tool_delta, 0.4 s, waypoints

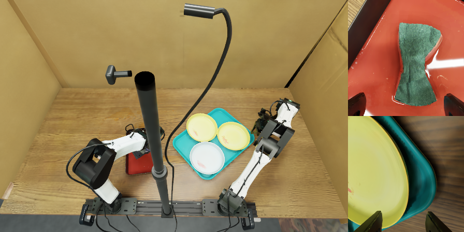R 429 922 525, -39 92 5, 92 39 -9, 35. L -187 928 441, -32 89 34, 78 4 62, 68. Camera 994, -1 82 57, 100 2 0

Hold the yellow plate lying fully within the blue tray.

R500500510501498502499 L503505501499501497499
